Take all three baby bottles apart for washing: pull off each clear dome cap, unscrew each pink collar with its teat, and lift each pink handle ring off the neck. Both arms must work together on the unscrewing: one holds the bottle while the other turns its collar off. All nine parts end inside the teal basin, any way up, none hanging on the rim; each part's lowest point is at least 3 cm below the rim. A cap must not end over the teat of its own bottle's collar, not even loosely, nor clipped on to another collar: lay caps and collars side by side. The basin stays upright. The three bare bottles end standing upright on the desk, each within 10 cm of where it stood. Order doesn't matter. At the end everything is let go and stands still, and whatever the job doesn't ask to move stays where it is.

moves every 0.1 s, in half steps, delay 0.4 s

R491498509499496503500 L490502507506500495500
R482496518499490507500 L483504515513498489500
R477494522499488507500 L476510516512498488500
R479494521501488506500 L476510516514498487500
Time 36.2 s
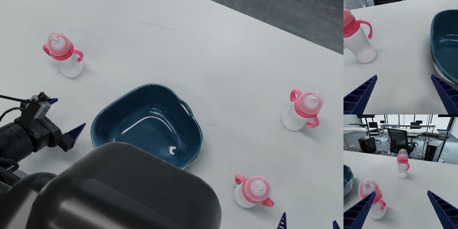C572 R573705263515527595599499484104e538644147 L433736333554555564576502434103e364657245

R479494521501488506500 L476512516511498490500
R478496519499488507500 L476512516506498495500
R478496519499490507500 L478508519506500495500
R479496521499490507500 L480508518508500494500
R479496521499490507500 L479510517506500495500
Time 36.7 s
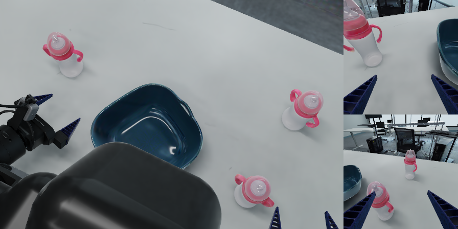C572 R568704267506528596600504493104e545642149 L428737336558542570577501436103e364659247

R478496519499490507500 L479510517505500496500
R476496520499490507500 L478508519506500495500
R477496522499490507500 L480508518506500495500
R479494521499490507500 L479510517505500497500
R478494519499490507500 L480508518505500497500
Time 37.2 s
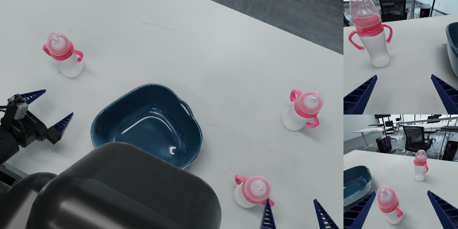C572 R563703272495529596599510502104e554640152 L423739341560534573577501436103e364661251

R478496519496492506500 L481508520505500496500
R478496519496492506500 L482508522505500496500
R476494520499492507500 L481508520505500497500
R476496520499492507500 L481508520505498497500
R476496520499492507500 L484510521505498496500
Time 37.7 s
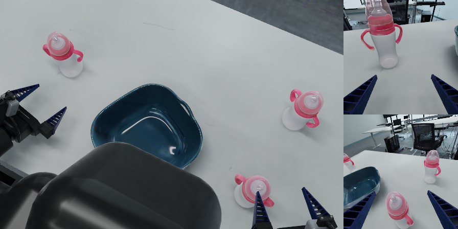C572 R558702277485530594598517511104e563639157 L417740346561528575578501437103e365665256

R478496519498492505500 L488508521505500496500
R480498518498494505500 L492506520505500496500
R479496517498494505500 L493506517505500496500
R481496516498494505500 L494508514505500496500
R483498515498494505500 L494506514
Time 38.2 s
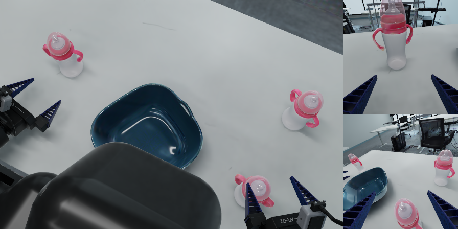C572 R552701282476530592596523517104e570639162 L413742351561522576578500438103e367669261

R486498511497496504500 L495506513504500498500
R491500509497498504500 L498504510
R489498510499498503476 L501504506
R489498510499498503476 L502500504501500497500
R488498508499496503486 L504500503
